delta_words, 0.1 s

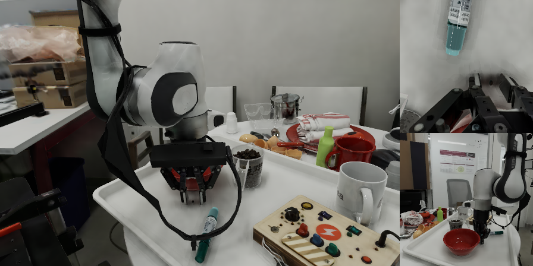R -38 384 521, 0 100 1, -100 0 5, 27. Camera 403, -3 39 92, 100 6 0

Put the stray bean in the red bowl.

R down 3 away 1 tipaway 0 open 1
